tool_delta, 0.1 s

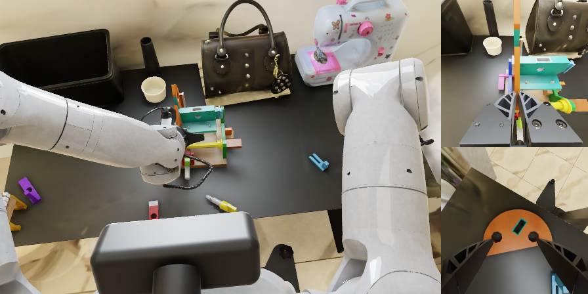R 421 811 431, 16 96 -21, -79 0 -61, 81. L -109 741 480, 3 76 65, 100 -8 5, 8. Camera 856, 0 86 51, 100 0 0

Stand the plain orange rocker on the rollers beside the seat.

R498500506500500500501 L500500500500500500492
